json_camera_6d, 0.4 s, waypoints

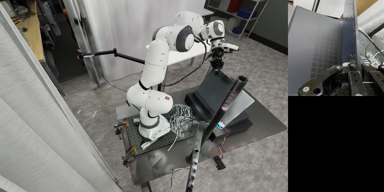R 505 -156 978, 1 100 0, -85 0 -53, 7. Camera 957, 0 -67 -74
{"arm": {"position": [0.505, -0.156, 0.978], "rotation": [0.526, -0.006, -0.851, -0.851, 0.004, -0.526], "gripper": 0.007}}

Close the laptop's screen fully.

{"arm": {"position": [0.521, -0.148, 0.992], "rotation": [0.573, -0.023, -0.819, -0.818, -0.068, -0.571], "gripper": 0.000}}
